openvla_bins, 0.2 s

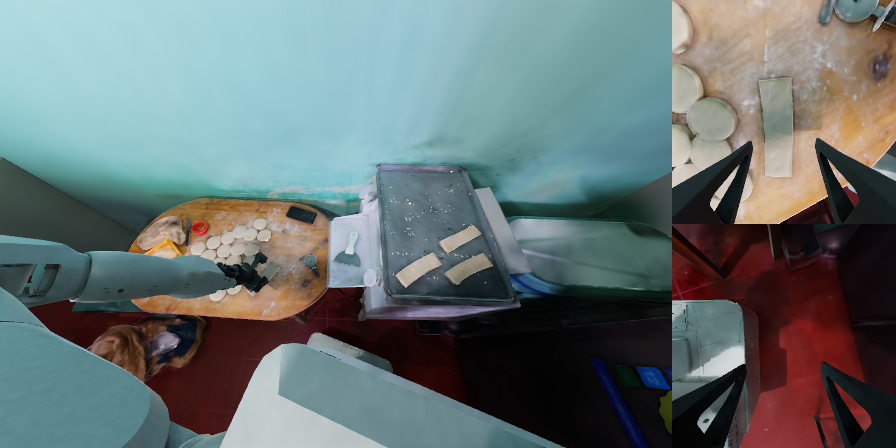R 404 818 857, 12 21 97, 94 28 -18, 89. L -328 230 870, 20 27 94, 81 50 -31, 74. Base. Head 18 58. Camera 925, -1 -53 -85

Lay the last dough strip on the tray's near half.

128 128 128 128 128 128 252 129 128 132 129 128 128 212 128 128 128 128 128
